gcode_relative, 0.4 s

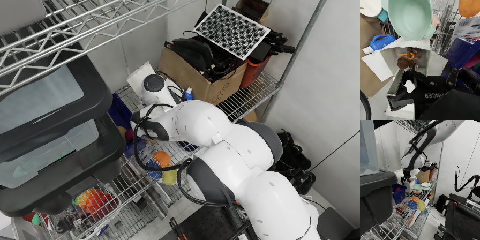R 787 -25 128, 32 -7 -95, -23 96 -15, 88. Camera 181 236 1098, 44 -30 -85, -56 -83 1

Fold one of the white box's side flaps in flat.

G91 G1 X2.8 Y-17.6 Z17.5 A0.2 B0.3 C-0.2 S88.6
